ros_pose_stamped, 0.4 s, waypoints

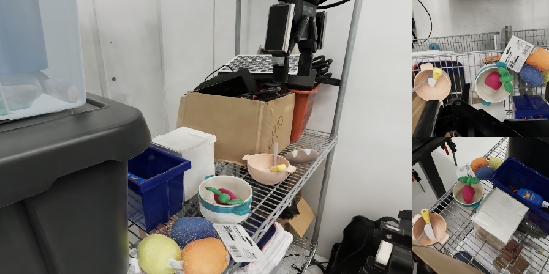R 530 -53 321, 0 0 -100, -2 100 0, 88. Camera 350 344 380, 65 -67 -36, -73 -69 -1
pose: {position: {x: 0.5304, y: -0.0531, z: 0.3209}, orientation: {x: -0.009, y: 1.000, z: 0.000, w: 0.000}}
gripper: {position: 0.0884}

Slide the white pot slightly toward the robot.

finished: true
